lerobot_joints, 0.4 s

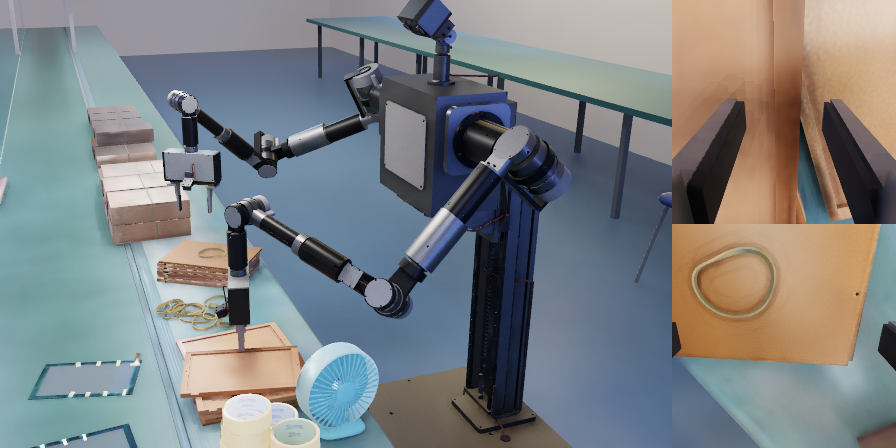R joints 153 -62 -110 -78 43 131 -42, 601 -418 201, 1 0 -100, 85 -53 0, 82. L joints -132 -90 146 -81 -35 106 -44, 613 154 73, 0 1 -100, -24 -97 -1, 31. Torso joints 531. Base. Head 0 49. Camera 938 1626 894, -33 -88 -34, -94 35 0
{"right_j1.pos": 153.4, "right_j2.pos": -62.1, "right_j3.pos": -110.5, "right_j4.pos": -78.2, "right_j5.pos": 43.2, "right_j6.pos": 131.5, "right_j7.pos": -41.6, "right_grip.pos": 100, "left_j1.pos": -132.3, "left_j2.pos": -90.0, "left_j3.pos": 145.7, "left_j4.pos": -81.5, "left_j5.pos": -34.9, "left_j6.pos": 105.5, "left_j7.pos": -44.0, "left_grip.pos": 37, "t1.pos": 531.3, "forward.pos": 0.0, "left.pos": 0.0, "turn_left.pos": 0.0, "pan.pos": 0.0, "tilt.pos": 48.7}

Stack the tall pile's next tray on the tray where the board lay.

{"right_j1.pos": 153.4, "right_j2.pos": -62.1, "right_j3.pos": -110.5, "right_j4.pos": -78.2, "right_j5.pos": 43.2, "right_j6.pos": 131.5, "right_j7.pos": -41.6, "right_grip.pos": 99, "left_j1.pos": -131.0, "left_j2.pos": -90.3, "left_j3.pos": 145.2, "left_j4.pos": -80.8, "left_j5.pos": -33.7, "left_j6.pos": 104.6, "left_j7.pos": -43.5, "left_grip.pos": 30, "t1.pos": 531.3, "forward.pos": 0.0, "left.pos": 0.0, "turn_left.pos": 0.0, "pan.pos": 0.0, "tilt.pos": 48.7}
